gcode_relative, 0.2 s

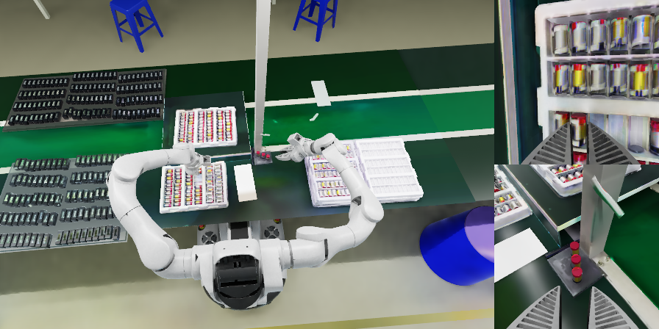R 590 -244 114, 37 54 -76, 82 -57 0, 32. L 574 203 34, 24 0 -97, -97 -1 -24, 17. Camera -183 -22 1393, 49 -3 -87, -8 -100 -1

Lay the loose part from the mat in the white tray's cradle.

T1 G91 G1 X0.0 Y0.0 Z0.0 A0.0 B0.0 C0.0 S32.5
T2 G91 G1 X-0.6 Y0.0 Z-1.7 A0.0 B0.0 C0.0 S12.7
